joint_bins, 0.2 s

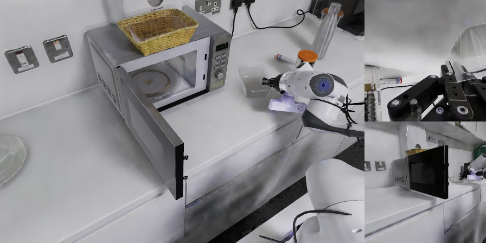R joints -121 74 81 -131 -131 150 74, 539 -348 39, 76 -28 -58, 46 87 18, 8. Camera -54 444 741, 59 -38 -71, -53 -85 0

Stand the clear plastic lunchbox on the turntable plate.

128 128 128 129 129 129 128 1
